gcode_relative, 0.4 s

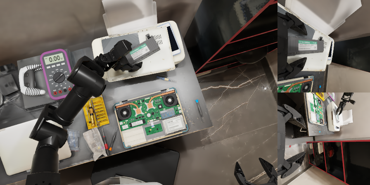R 268 -429 197, 74 35 -57, 40 -92 -5, 92. L 610 127 144, 56 -48 -67, -71 -70 -9, 91. Camera 287 20 1142, 14 5 -99, 25 -97 -2

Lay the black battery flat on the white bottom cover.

T2 G91 G1 X-5.4 Y6.4 Z19.3 A0.0 B0.0 C0.0 S92.4
